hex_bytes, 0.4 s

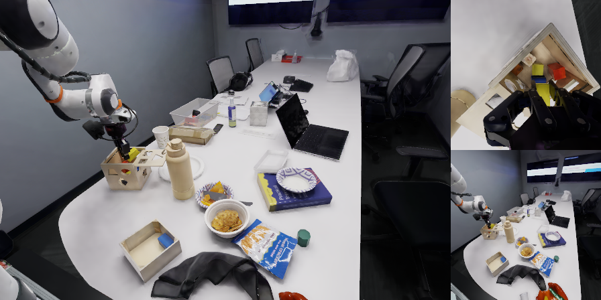R -459 505 802, -1 100 0, -69 -1 73, 28. Camera 645, -2 53 85, 100 5 0

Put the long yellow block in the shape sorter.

7FC7F789A7F97F7803FFE
